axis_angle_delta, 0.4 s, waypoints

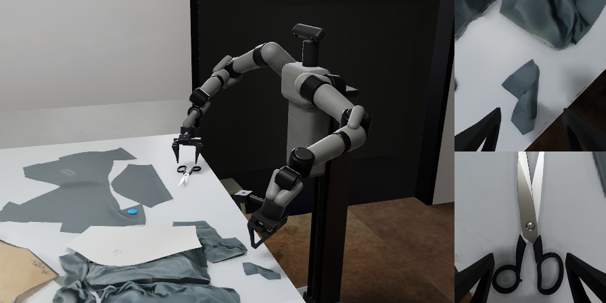R 455 -182 58, 13 22 -97, 90 -44 2, 68. L 479 539 91, 20 -24 -95, -82 -58 -2, 60. Base. Camera 1035 1677 806, -35 -87 -34, -93 37 0

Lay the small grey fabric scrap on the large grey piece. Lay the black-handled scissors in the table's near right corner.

right position: 0.1 0.2 -0.6; rotation: 0.62 -0.18 0.76 1.3
left position: -0.9 0.4 -4.2; rotation: 0.17 0.87 -0.46 1.2; gripper: 6.0
base: 0.0 0.0 0.0
